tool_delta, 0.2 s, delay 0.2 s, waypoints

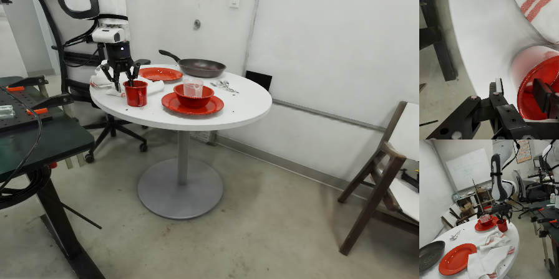R -292 274 756, 3 100 2, 77 -4 64, 39. Camera 341, 6 52 85, 99 -11 0

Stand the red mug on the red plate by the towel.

R499500500500501500497
